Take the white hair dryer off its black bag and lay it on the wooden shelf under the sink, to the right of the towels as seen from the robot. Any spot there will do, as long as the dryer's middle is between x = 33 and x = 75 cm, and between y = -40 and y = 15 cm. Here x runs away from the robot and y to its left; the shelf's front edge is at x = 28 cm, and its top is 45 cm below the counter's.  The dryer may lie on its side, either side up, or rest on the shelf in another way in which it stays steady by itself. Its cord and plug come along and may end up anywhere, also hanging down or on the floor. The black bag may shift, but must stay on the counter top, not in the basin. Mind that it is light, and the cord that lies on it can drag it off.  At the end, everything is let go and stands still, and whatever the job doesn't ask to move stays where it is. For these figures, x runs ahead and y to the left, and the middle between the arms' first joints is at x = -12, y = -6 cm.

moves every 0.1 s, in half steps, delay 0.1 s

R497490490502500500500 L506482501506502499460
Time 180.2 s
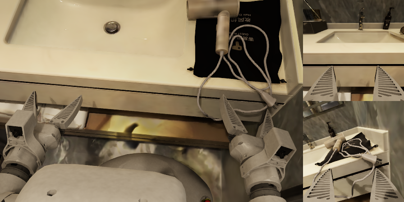C564 R560666329508534594594529481119e512617176 L434670338511537592599499489110e415612177

R492482483506502499500 L511462505512504499460
R488444477516506496500e518420456 L525434508520510498460
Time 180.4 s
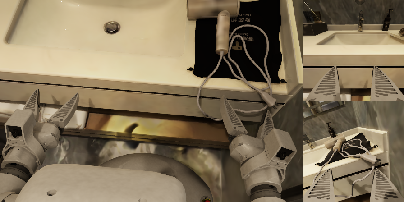C564 R560664328509532594594530481119e512614174 L435666339512534593599499488075e415612177

R487416471526508494500e525402449 L537412513528514497460
R484414504523502488500 L557418525524520498460
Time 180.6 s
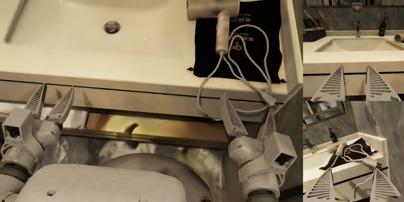C564 R558653326512522597594528482119e514605170 L440656341519523595598500481035e413611177

R487424537518498482500 L573434533518526498465
R490440565512492481500e555578505 L576458539510526499481
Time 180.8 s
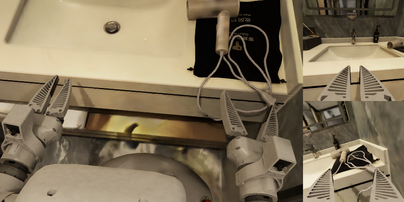C564 R557647330513516598596523484119e517608169 L448651344527519594596500472007e410616180

R489462573506490481500e568604516 L572480539502522500495
R483472576502486480500 L568490538500520502505
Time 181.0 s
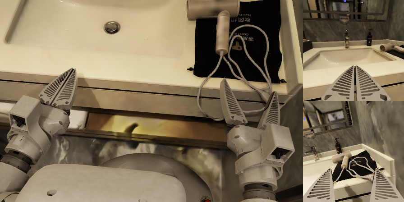C564 R557645335511515598597519486119e521615171 L453650347532519593594500467003e408621184

R485476576502488482500 L568488538500520502500
R489476577500492484500 L570490540498522500500
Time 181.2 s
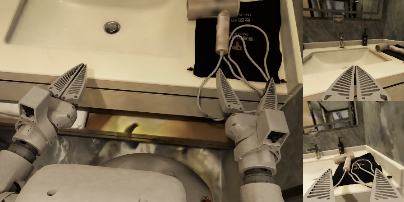C564 R555644344507515599599511491119e526629177 L461650351540520589591500459003e404630192

R491478577500494484500 L570490540498522500500
R491478577501496486500 L566488540500520502500e465570596
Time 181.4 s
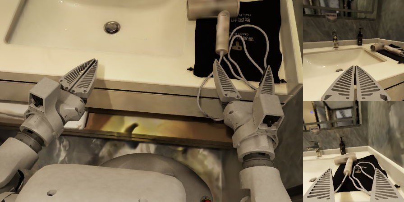C564 R554642351506516599600506493119e529639184 L468650354547521586588500452003e401637200

R489482577499498490500 L568490538500520502500e467564602
R487484578497500492500 L566496538498520504500
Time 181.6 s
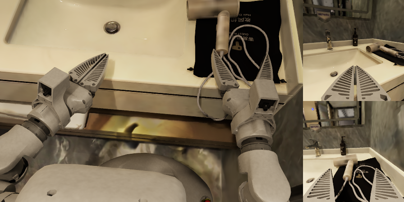C564 R553642359506517598600503493119e532647194 L475649358552522582584500446003e398643210

R489488577497502494500 L566494540498522502500
R491490579496506496500 L566492540500522502500
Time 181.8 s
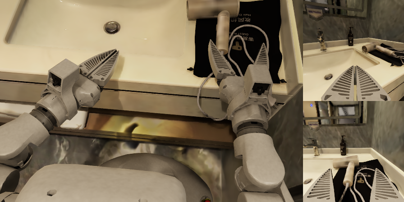C564 R552641364507518598600501493119e533653202 L480650360557524579581500441003e397647218

R491494577496506498500 L564492540500520502500
R494490561498506498500 L564494540498520502500
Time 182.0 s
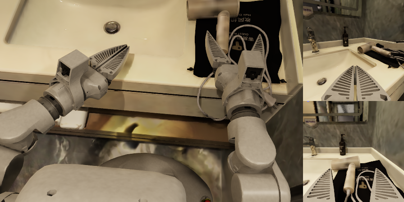C564 R551642373510520597600500490119e532658215 L488650364564525573575500434003e396652231

R498492540 L560494539498518502500
R498494526498504500500 L550492535500516502500
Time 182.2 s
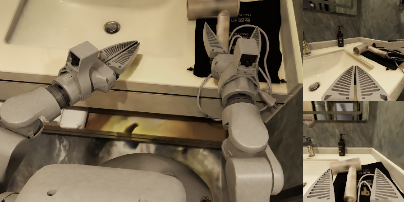C564 R551641376511520597599500489119e532660219 L493650367567526570572500431003e396654239

R500498520 L539492526500512502500
R498498518 L530496523500510502500
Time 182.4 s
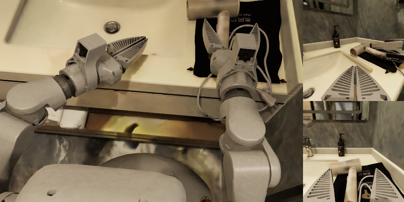C564 R550641378512521597599500488119e531661223 L498649370570526566568500427003e396655248

R499500514 L528496517500510500500
R499500512 L524498516500508500500
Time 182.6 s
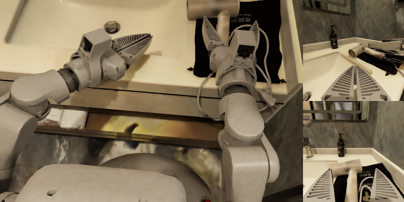C564 R550641379512521597599500488119e531661225 L500649371572526564566500425003e396655251

R499500510498502500500 L519498512498506500500
R499500506 L511498507
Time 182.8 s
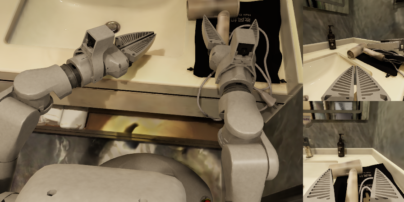C564 R550641380512522597599500488119e531661226 L502649372573526562565500424003e396655254

R498500504 L511498505500504500500
L513500505
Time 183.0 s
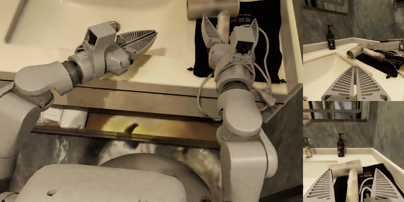C564 R550641380512522597599500487119e530661227 L503649373574527562564500423003e397655256

R500502504 L513500507500504500500
R500500504 L511498505
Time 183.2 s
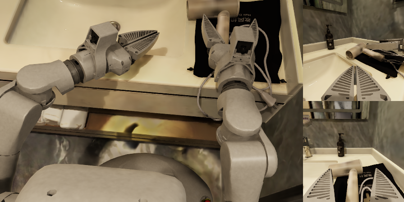C564 R550641380512522597599500487119e530661227 L504649373575527561563500422003e397655258

L508498503
L508498503500502500500
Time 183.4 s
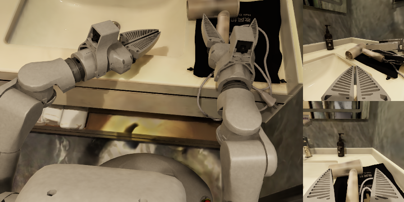C564 R550641381512522597599500487119e530661227 L504649373575527560563500422003e397655258

L507500505498504500500
L504500504
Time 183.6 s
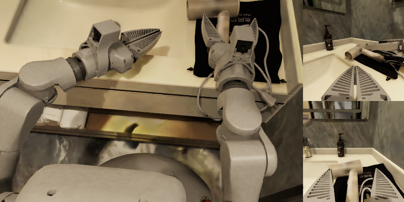C564 R550641381512522597599500487119e530661227 L505649374576527559562499421003e397655260

hold
hold
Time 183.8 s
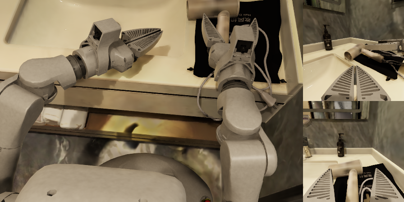C564 R550641381513522597599500487119e530661228 L505648374576527559562499421003e397655260

hold
hold
R501510512496502500460
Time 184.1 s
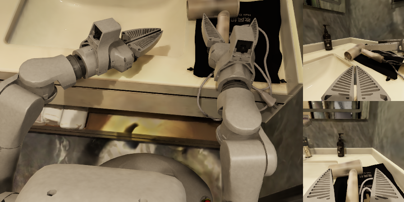C564 R550641381513522597599500487119e530661228 L505648374576527559561499421003e397655261

R502522522492502501460
R503536532490502501475
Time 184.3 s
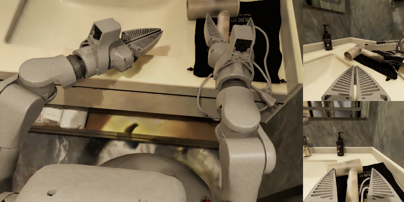C564 R550645383513526596599500486075e529662232 L505648374576527559561499421003e397654261

R505540536490502503500
R507538531490502503500
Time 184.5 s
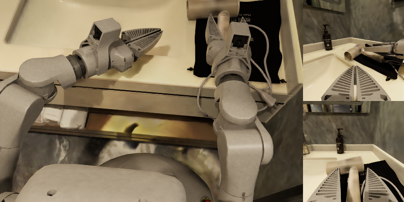C564 R551649387514530595599500486075e529662236 L505648374576527559561499421003e397654261

R507530527492502501500
R504518516
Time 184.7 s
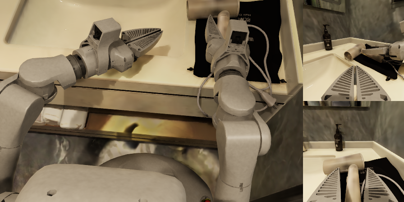C564 R551652389514532594599500485075e528662238 L505648374576527559561499421003e397654261

R505516510496500500500
R505518508
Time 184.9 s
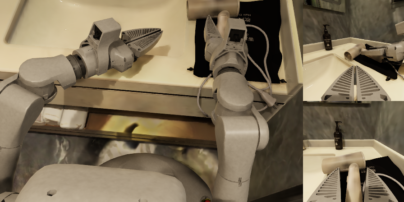C564 R551653389514533593599499485075e528662240 L505648374576527559561499421003e397654261

R503518508496500502500
R501514508
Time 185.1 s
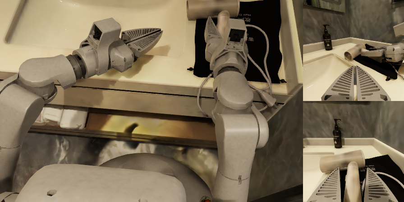C564 R551656390514535593599500485075e528662241 L505648374576527559561499421003e397654261

R501506506
R500506504498500500500
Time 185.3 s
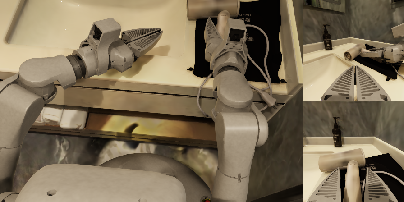C564 R551657391514535593599500485075e528662241 L505648374576527559561499421003e397654261

R500506504
R500510504
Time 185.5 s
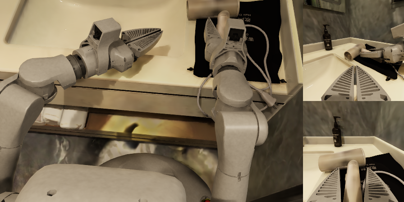C564 R551657391514536592599499485075e528662241 L505648374576527559561499421003e397654261

R502508504
R502506504498500502500
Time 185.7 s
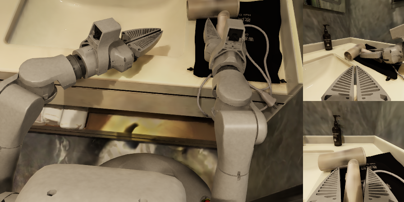C564 R551658391514536592599499485075e528662242 L505648374576527559561499421003e397654261

R502506502
hold
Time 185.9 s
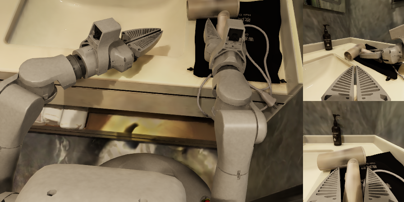C564 R552658392514537592599500485075e528662242 L505648374576527559561499421003e397654261

hold
hold
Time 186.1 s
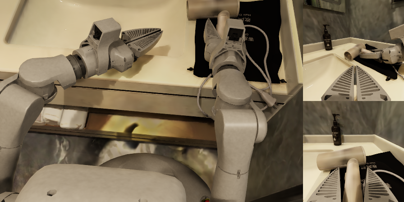C564 R552659392514537592599500485075e528662242 L505648374576527559561499421003e397654261

hold
hold
hold
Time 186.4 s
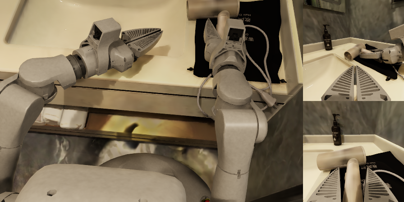C564 R552659392514537592599500485075e528662242 L505648374576527559561499421003e397654261

hold
R500500500500500500460
R500502500500500500460
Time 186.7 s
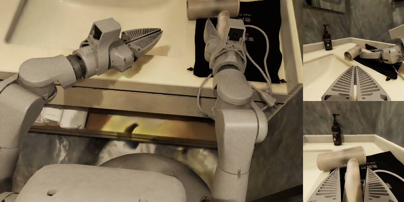C564 R552659392514537592599500485056e528662242 L505648374576527559561499421003e397654261

R500502500500500500460
R500502500500500500460
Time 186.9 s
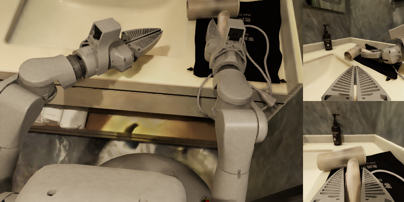C564 R552659392514537592599500485051e528662242 L505648374576527559561499421003e397654261

R500488500504500500460
R500478500506500497460
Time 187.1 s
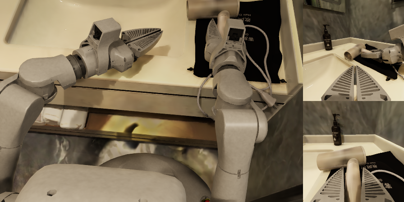C564 R552659392514536592599500485051e528662242 L505648374576527559561499421003e397654261

R502454498512500497490 L513502507500502502500
R504432496520498496490 L525504514498504504500
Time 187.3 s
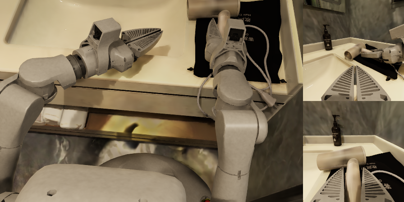C564 R552656392514534593599500485051e528662241 L506649374576528558561499421003e397654262

R510424483524498496490 L543504526498506504500
R515426472524498496490 L554504537499506506500
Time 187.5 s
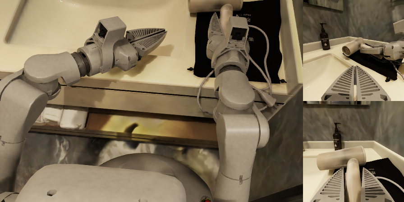C564 R553646390514524596599500486051e530662236 L512650376578530555558499419003e399654269

R519430468522498498490 L554502541499506506500
R515444470518498498490 L556498543499506506500
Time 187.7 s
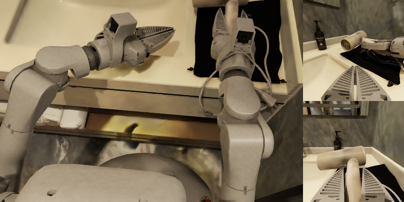C564 R555640387513518598599500486051e531662231 L518652379579533552556499417003e402653277

R514456475516500496490 L558500545499508506500
R510466477514498497490 L554498541499508506500
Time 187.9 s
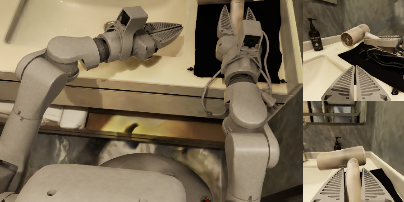C564 R556637385513514598599500486051e532662228 L523652382579535550554499416003e404652283

R508474483510498499490 L552504539499506506500
R505482489 L550510535498506504500
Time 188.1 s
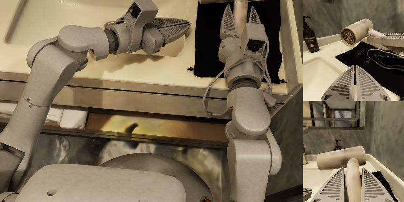C564 R557635383513511599599500487051e533661225 L529654386580537547551499414003e408649291

R501484494 L543512530498504504500
R501484494504500500490 L533508525498504504500
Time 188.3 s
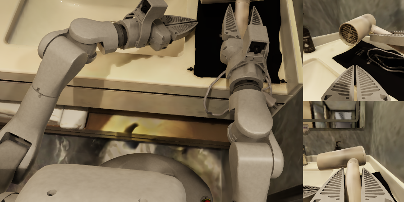C564 R557634383513510599599500487051e533661224 L532655388580539546550499413003e410648294

R500490496 L524510518
R500490498 L515514513
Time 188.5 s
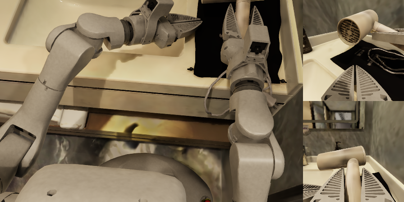C564 R557634383513510599599500487051e533661224 L535657390580540545549499413003e412647297

R500490498 L513514507500500502500
R500492498 L511512507e499490512
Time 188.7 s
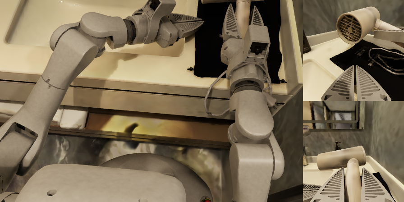C564 R557634383513510599599500487051e533661224 L536658390580540544549499413003e412646298

R500492500 L507506507e497490510
R500490500 L501506506
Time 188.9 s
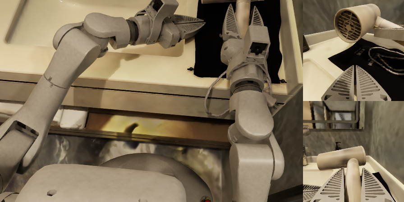C564 R557634383513509599599500487051e533661223 L537659391580541544549499413003e412645299

R500492500 L502506504500500502500
R500494500 L504510504
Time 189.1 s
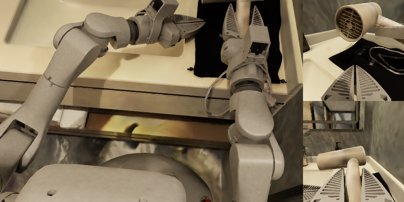C564 R557634383513509599599500487051e533661223 L537660391580541544549499413003e412645299

L504510504
L504508504
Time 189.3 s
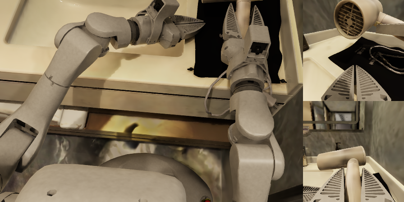C564 R557633383513509599599500487051e533661223 L537661391580542544549499413003e412645299

L504508502
L502508502
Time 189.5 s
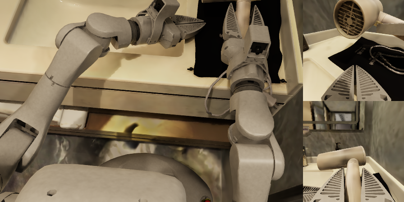C564 R557633383513509599599500487051e533661223 L538661392580541544549499413003e412645299

L502506500
L500506500
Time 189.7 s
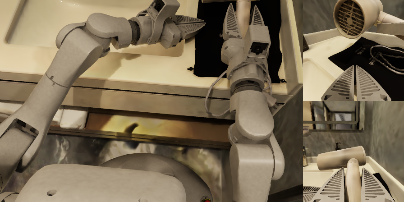C564 R557633383513509599599500487051e533661223 L538661392580541544549499413003e412645299

L500506500
L500506500
L502506498
L502506498
L500506500
R499502488 L500506500
R496504476502498500490 L500506498
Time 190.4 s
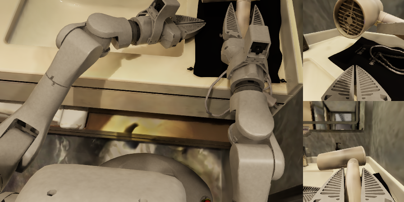C564 R557632381512508599599500487051e533661221 L538661392580541544549499413003e412645299

R494510462 L500506498
R494514454502498500490 L502506500
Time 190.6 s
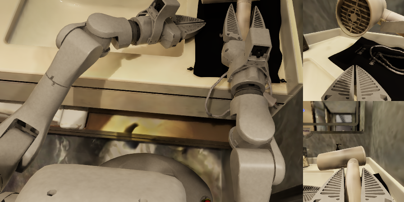C564 R557633378512507599599500488051e533659216 L538661392580541544549499413003e412645299

R492516438502496500490 L502506500
R491522427502496500490 L500506498
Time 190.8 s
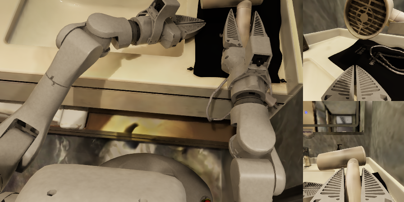C564 R556633374511505599599501489051e533657209 L538661392580541544549499413003e412645299

R489524423502496500490 L500506498
R487526423502494500490 L500506498
